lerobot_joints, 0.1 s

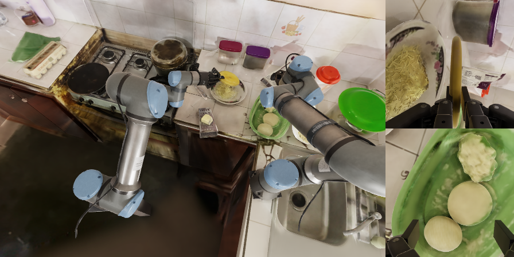R joints -82 -76 -131 -62 90 6, 365 -465 289, 1 0 -100, 3 -100 0, 85. L joints -114 -140 -91 21 46 -75, 588 -226 270, 28 -88 -37, 22 -32 92, 12. Camera -186 -11 1160, 46 -3 -89, -6 -100 1
{"right_j1.pos": -81.8, "right_j2.pos": -76.3, "right_j3.pos": -130.7, "right_j4.pos": -62.5, "right_j5.pos": 90.3, "right_j6.pos": 5.8, "right_grip.pos": 97, "left_j1.pos": -114.4, "left_j2.pos": -140.4, "left_j3.pos": -91.3, "left_j4.pos": 20.6, "left_j5.pos": 46.4, "left_j6.pos": -74.9, "left_grip.pos": 14}

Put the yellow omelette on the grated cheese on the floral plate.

{"right_j1.pos": -86.4, "right_j2.pos": -79.8, "right_j3.pos": -135.3, "right_j4.pos": -54.5, "right_j5.pos": 90.2, "right_j6.pos": 1.3, "right_grip.pos": 97, "left_j1.pos": -114.4, "left_j2.pos": -140.4, "left_j3.pos": -91.2, "left_j4.pos": 20.6, "left_j5.pos": 46.4, "left_j6.pos": -74.9, "left_grip.pos": 13}
